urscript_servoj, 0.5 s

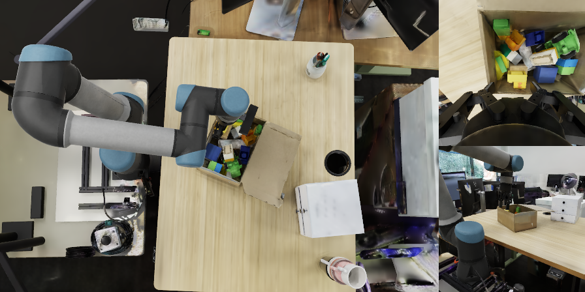R joints -187 -105 119 -96 -88 16, 354 100 108, -11 5 -99, -40 -92 0, 85. Camera 337 -203 1436, 0 16 -99, 100 -3 0
servoj([-3.2661, -1.8409, 2.0724, -1.6837, -1.5326, 0.2822])
rq_move(0)

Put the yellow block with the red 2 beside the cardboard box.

servoj([-3.2954, -1.8233, 2.1025, -1.7291, -1.5410, 0.2755])
rq_move(57)
